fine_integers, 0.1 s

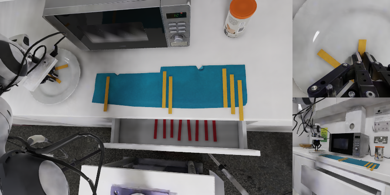R 521 345 22, -2 -1 -100, -83 56 1, 11. Camera 293 -198 714, 20 21 -96, 5 -98 -20
52066,34498,2225,14598,-27586,16,1119

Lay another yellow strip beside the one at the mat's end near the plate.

51567,33504,4550,13929,-27929,-1,0
